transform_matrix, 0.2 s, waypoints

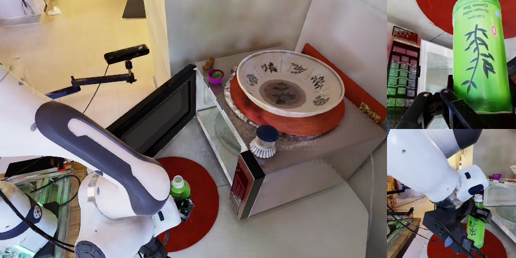R 463 -54 187, 55 55 -63, -70 72 2, 64. Camera 414 -394 851, 17 64 -74, 97 -26 0
matrix: -0.458 -0.699 0.549 0.463 -0.430 0.715 0.551 -0.054 -0.778 0.016 -0.628 0.187; gripper: 0.064

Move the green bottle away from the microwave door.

matrix: -0.443 -0.723 0.530 0.446 -0.460 0.691 0.558 -0.072 -0.769 0.004 -0.639 0.153; gripper: 0.024
